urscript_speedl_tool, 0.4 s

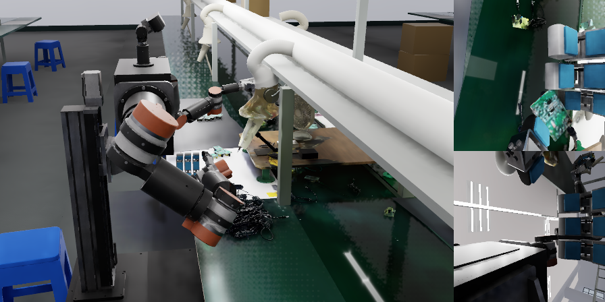R -102 671 1806, 2 -87 49, 67 -35 -66, 36, tips -99 -64 137, -99 -111 135, -74 -129 133, -48 -145 129. L 209 670 2531, 21 98 7, 63 -19 76, 8, tips -98 73 131, -96 110 133, -53 95 102, -27 108 92. Camera 838, 0 34 94, 100 0 0

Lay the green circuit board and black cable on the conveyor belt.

speedl(in_tool([0.000, 0.000, 0.000, 0.00, 0.00, 0.00]), a=5) # right
rq_move(187) # right
set_thumb([0.000, 0.000, 0.000]) # right
set_index([0.000, 0.000, 0.000]) # right
set_middle([0.000, 0.000, 0.000]) # right
set_ring([0.000, 0.000, 0.000]) # right
speedl(in_tool([0.029, 0.008, 0.052, 0.07, 0.09, 0.01]), a=5) # left
rq_move(243) # left
set_thumb([0.000, 0.000, 0.000]) # left
set_index([0.000, 0.000, 0.000]) # left
set_middle([0.000, 0.000, 0.000]) # left
set_ring([0.000, 0.000, 0.000]) # left
